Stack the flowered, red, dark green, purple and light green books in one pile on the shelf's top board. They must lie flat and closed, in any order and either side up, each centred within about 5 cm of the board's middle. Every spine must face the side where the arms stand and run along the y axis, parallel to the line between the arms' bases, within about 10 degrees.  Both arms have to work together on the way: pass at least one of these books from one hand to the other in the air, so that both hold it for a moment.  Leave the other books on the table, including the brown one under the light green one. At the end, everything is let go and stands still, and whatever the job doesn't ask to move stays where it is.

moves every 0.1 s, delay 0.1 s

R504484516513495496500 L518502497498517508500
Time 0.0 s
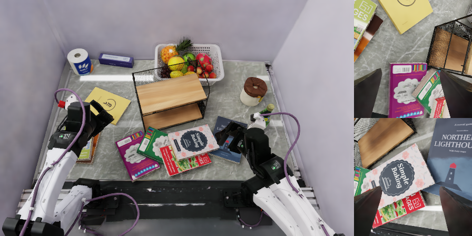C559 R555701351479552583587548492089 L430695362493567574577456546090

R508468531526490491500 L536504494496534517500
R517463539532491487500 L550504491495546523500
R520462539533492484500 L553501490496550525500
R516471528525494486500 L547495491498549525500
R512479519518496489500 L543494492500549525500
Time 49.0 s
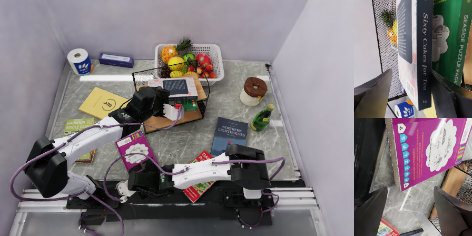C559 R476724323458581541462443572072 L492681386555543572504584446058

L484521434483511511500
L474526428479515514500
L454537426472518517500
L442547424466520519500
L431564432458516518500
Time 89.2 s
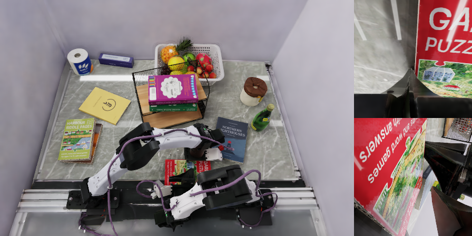C559 R519735323502545590502410545065 L518742341498600501501501400000

R495482503508496500500 L495495501497500502500
R495482503508496500500 L493490509497500503500
R495482503508496500500 L493479515497500503500
R495483503508496499500 L493468522498500503500
R495484503507496499500 L497467523500499501500
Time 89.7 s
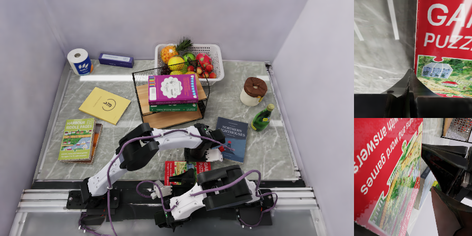C559 R519734322502543590502410543065 L519739340498600497501497400000

R496487503506497499500 L499470524503499499500
R499493501503498499500 L496482519
R500498499 L495489515503501501500
L495491515503501501500
R501502498 L497491516503501501500
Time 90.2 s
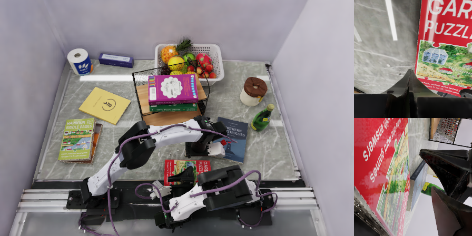C559 R517730324499536593499407536065 L519733342499600496503496400000

R501503498 L497491516504501500500
R501503498 L498492517504501500500
R501502499 L497495515504500501500
R501502499 L497496512503500501500
R501502499 L498498508
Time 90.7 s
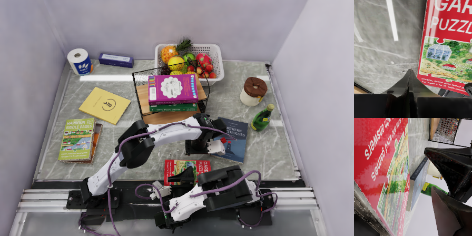C559 R517730323499536593499407536065 L519731344500600497502497400000

R501502499 L498501503
R501502499 L498503500
R501502499 L500503499
L500503499
L501502499
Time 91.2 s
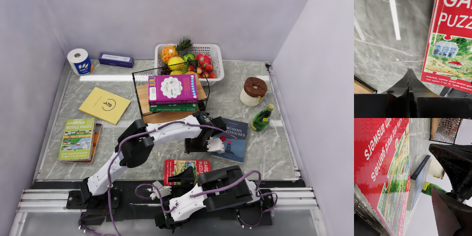C559 R518730323499537593499407537065 L519730346499600499502499400000

hold
hold
hold
hold
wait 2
R500500499500500501460 L502474502499512482540
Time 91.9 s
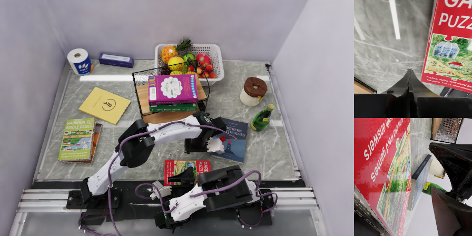C559 R518731323500538593499407538065 L518731346498600498502498400000

R501499498500500501460 L503447504497524465540
R502498497500500500460 L493421503500532455540
R502496497501500499473 L493396508505534447540
R503489495500500497478 L492393503512536446540
R504481494499500495486 L487405493516537450534
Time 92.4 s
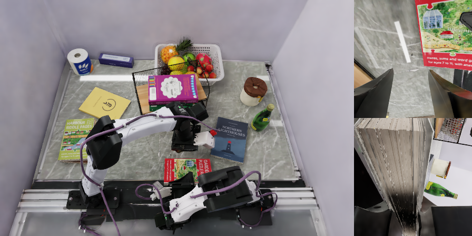C559 R518732322500539592500408539015 L511711347530595494479501402066

R506473490491499496486 L483419484520538456511
R507466486483498498486 L480423480523537458506
R510463484471495502490 L479421478528535459500
R513464483463491504490 L477420475532533460500
R515469488458485506490 L475424471536531462500
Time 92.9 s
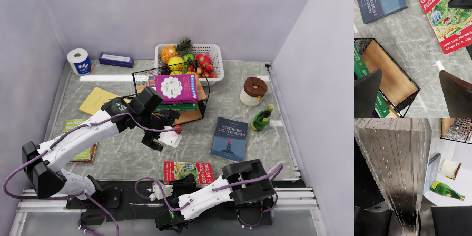C559 R518721317494557582507418557015 L498680342570571495455540420089

R511474493456481509490 L474428469538529465500
R501473501462474516490 L475437469539525469500
R490469503468468522490 L477443470539522473500
R477461506481462530490 L481454473535518478500
R467452510492460536490 L484461476532514482500
